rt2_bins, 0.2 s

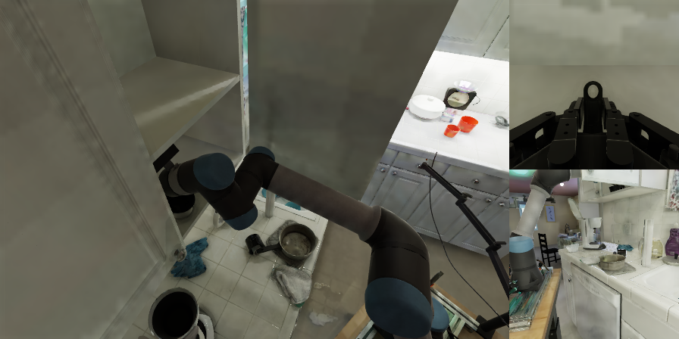R 691 503 550, 73 35 -59, 43 -90 0, 22. Camera 156 572 1096, 54 -44 -72, -63 -77 0

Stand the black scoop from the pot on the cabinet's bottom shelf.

0 128 128 128 128 128 128 254
